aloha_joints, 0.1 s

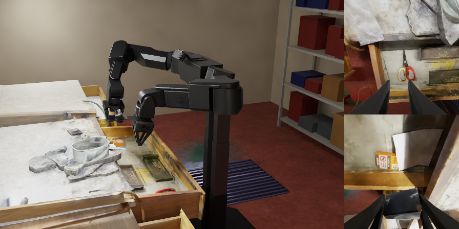R joints -96 44 116 -109 -70 22 78, 494 -227 36, 11 -26 -96, 99 2 11, 50. L joints 107 -67 -108 117 100 44 -71, 508 331 140, 20 -1 -98, -8 -100 0, 27. Torso joints 42. Base. Camera 876 1630 739, -34 -88 -34, -93 36 0
[1.861, -1.166, -1.888, 2.044, 1.737, 0.769, -1.244, 0.27, -1.673, 0.771, 2.028, -1.905, -1.221, 0.380, 1.362, 0.50, 0.042, 0.000, 0.000, 0.000]

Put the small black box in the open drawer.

[1.861, -1.166, -1.888, 2.044, 1.737, 0.769, -1.244, 0.28, -1.573, 0.776, 2.048, -2.074, -1.117, 0.148, 1.377, 0.33, 0.042, 0.000, 0.000, 0.000]
